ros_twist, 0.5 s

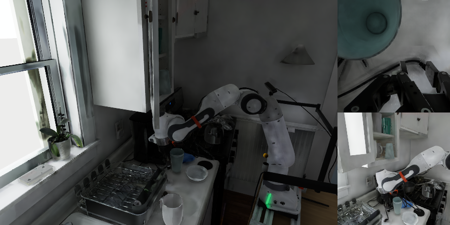R 560 243 100, -11 -13 -99, -67 74 -3, 34. Camera -2 1187 879, 47 -80 -37, -86 -51 0

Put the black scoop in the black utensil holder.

twist: {linear: {x: 0.063, y: -0.061, z: -0.032}, angular: {x: -0.04, y: 0.04, z: 0.17}}
gripper: {position: 0.034}
